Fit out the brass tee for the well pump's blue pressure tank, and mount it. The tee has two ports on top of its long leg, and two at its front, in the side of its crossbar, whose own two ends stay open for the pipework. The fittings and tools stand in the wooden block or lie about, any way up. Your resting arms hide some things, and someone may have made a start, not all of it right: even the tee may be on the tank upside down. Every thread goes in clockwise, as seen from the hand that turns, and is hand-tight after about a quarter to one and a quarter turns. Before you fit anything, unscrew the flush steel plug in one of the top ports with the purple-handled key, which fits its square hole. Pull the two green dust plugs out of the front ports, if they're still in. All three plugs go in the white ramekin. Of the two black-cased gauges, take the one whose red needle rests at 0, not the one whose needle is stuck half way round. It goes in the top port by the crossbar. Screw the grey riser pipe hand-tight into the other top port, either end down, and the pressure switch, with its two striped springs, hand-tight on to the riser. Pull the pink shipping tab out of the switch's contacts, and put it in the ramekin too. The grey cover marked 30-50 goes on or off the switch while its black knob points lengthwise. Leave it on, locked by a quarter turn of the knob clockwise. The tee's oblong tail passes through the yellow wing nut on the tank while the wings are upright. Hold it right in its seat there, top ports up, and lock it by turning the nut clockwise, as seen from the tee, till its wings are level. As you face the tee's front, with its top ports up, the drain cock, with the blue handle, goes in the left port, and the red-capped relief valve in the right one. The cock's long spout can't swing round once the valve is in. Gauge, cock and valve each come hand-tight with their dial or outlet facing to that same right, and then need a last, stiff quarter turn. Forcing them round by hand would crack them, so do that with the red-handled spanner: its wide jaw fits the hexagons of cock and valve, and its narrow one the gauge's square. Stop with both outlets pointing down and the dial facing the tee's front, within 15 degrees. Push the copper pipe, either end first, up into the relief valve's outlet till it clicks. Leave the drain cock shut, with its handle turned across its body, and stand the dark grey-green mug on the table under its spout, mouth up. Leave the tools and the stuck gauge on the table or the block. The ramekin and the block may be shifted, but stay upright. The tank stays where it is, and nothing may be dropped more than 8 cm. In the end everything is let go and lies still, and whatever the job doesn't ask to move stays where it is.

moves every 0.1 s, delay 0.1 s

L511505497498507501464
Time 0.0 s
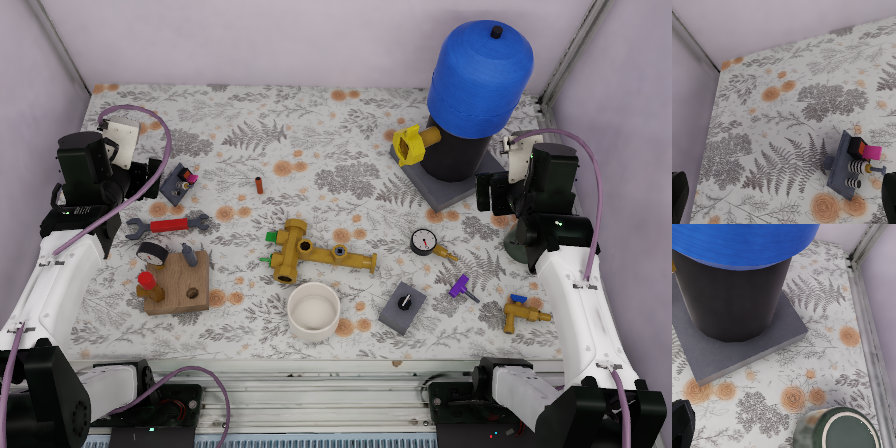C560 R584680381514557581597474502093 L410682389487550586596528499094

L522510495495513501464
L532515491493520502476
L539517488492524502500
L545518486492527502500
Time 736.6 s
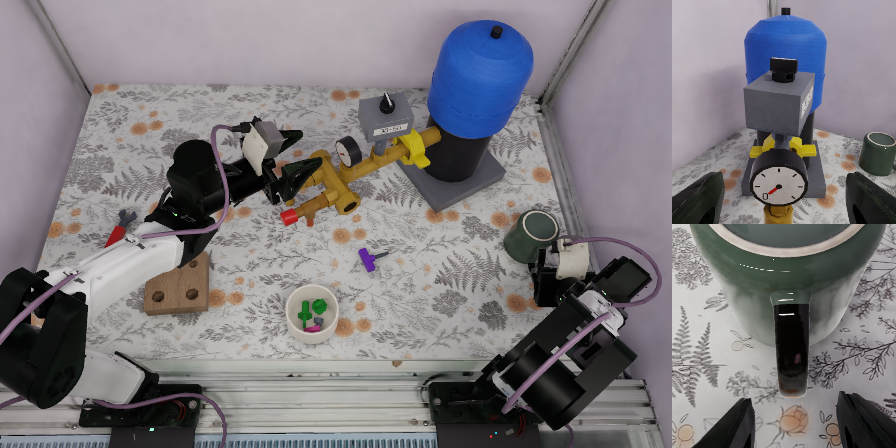C560 R610726356499571571600499503039 L493661380584499554554499416060

R503505512502500497500
R505504510501501497500
R505504509501502497500
R504506509
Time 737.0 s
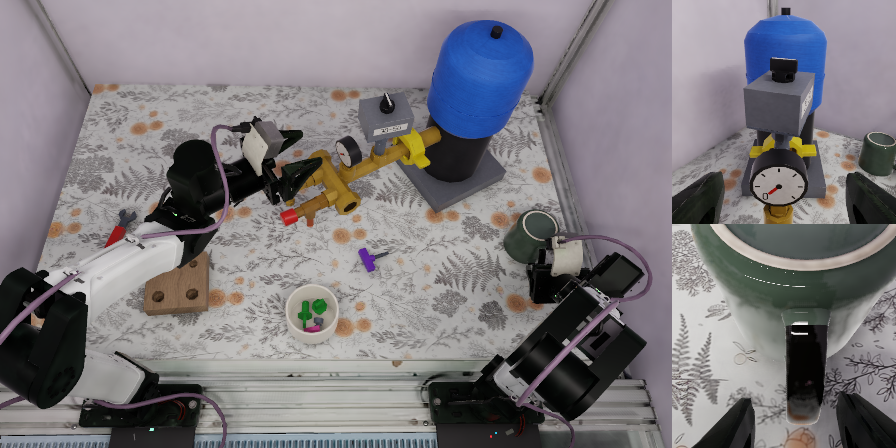C560 R610728359497570572600499505039 L493661380584499554554499416060

R504505508
R503505506500502498500
R503505506499501499500
R502505505
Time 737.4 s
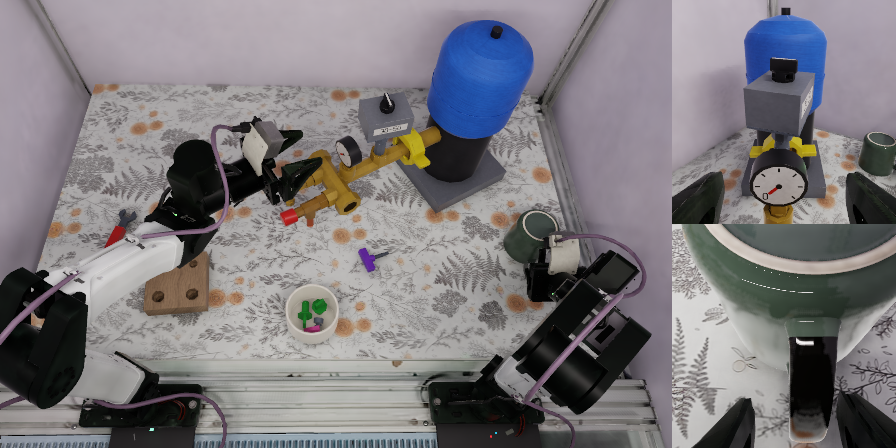C560 R609730360497570572600499505039 L493661380584499554554499416060

R502504504
R504501504
R505499504501502497500
R505499504500502497500
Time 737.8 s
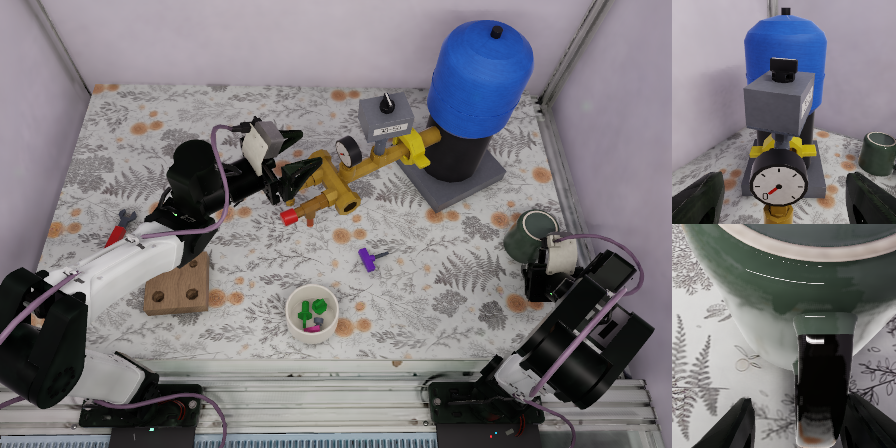C560 R609731360496571571600500505039 L493661380584499554554499416060

R505499504500502497500
R504500503
R503500502
R503500501
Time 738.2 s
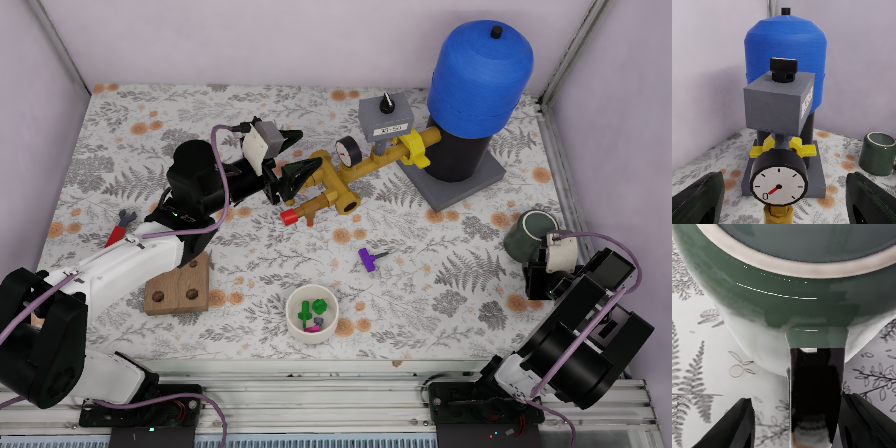C560 R609731361498570571600498504039 L493661380584499554554499416060

R501500500500500500461
R500500500500500501461
R499500500500500501476
R499500500500499500486
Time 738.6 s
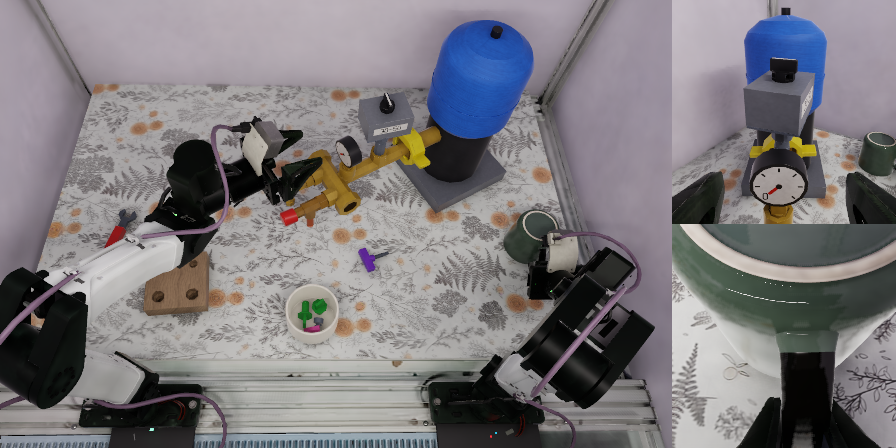C560 R610731361499570571600498504014 L493661380584499554554499416060

R499500500500499500486
R499500500500499500486
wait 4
R497499497498500502490
R494498494497500504490
R494492495497500504490
R495486495497500504490
R497479497498500502490
R501473501500500500490
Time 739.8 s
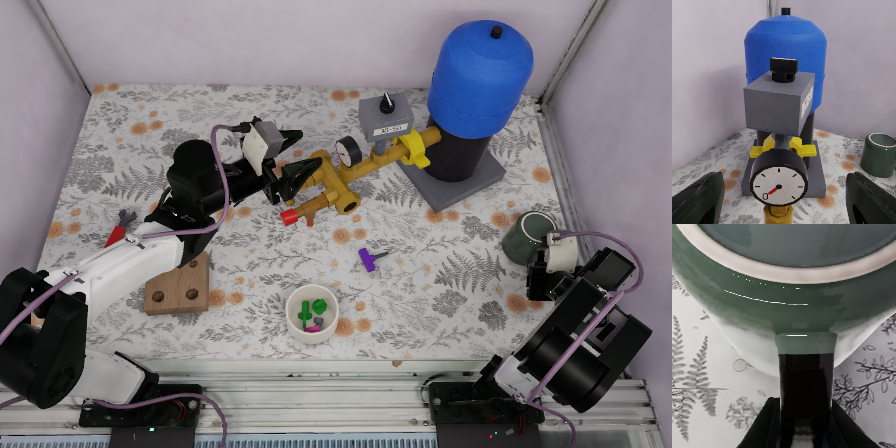C560 R608731360497572569600500504014 L493661380584499554554499416060

R505469505503500498490
R509465510506500495490
R511467513508499494490
R512470514508499493490
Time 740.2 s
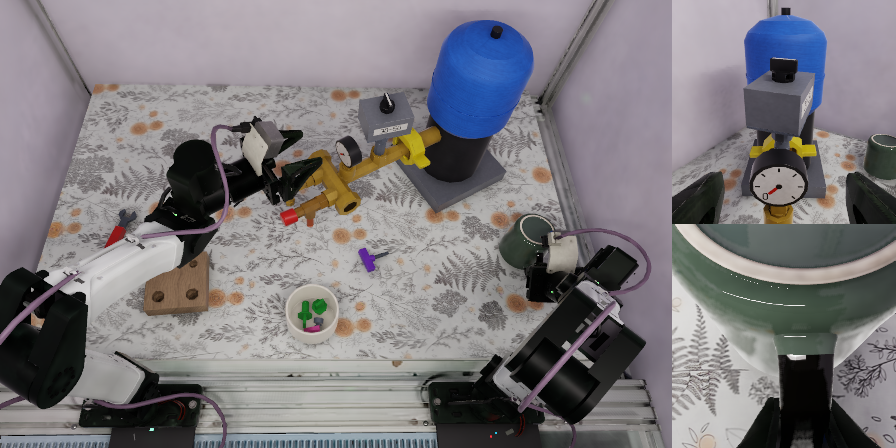C560 R607728357495575566600504503014 L493661380584499554554499416060

R512473514508499493490
R512474514508499494490
R513474515508499493490
R513473515509499493490
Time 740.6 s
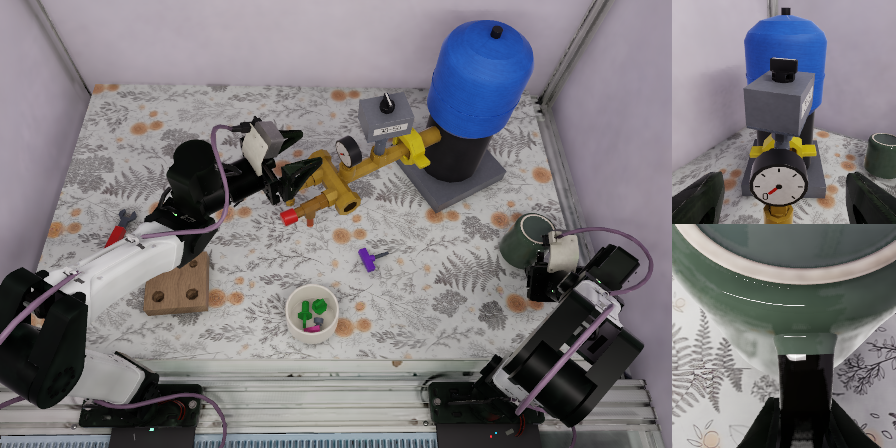C560 R606728357495576565600505503014 L493661380584499554554499416060

R512475514509499493490
R508482510507499495490
R504491506504499497490
R502497504
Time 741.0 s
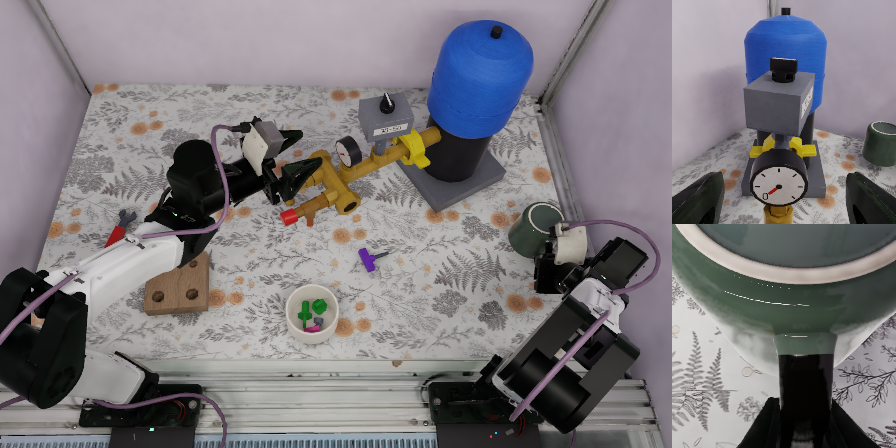C560 R609722360499572569600498503014 L493661380584499554554499416060

R500499503
R500499502
hold
hold
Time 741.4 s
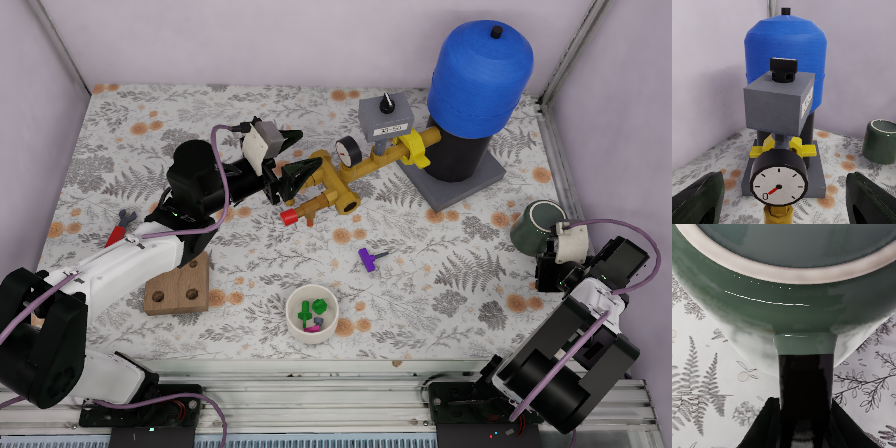C560 R610721361499571570600497504014 L493661380584499554554499416060

hold
hold
hold
hold
